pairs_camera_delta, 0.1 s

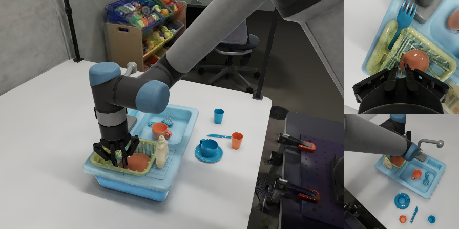R -156 143 751, 2 85 53, 96 -17 23, 16. Camera 642, 0 -81 -59

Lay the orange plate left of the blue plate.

position x=+1 y=+8 z=+5 rotation rx=+0.5 ry=+0.8 rz=-1.7 grip=+1
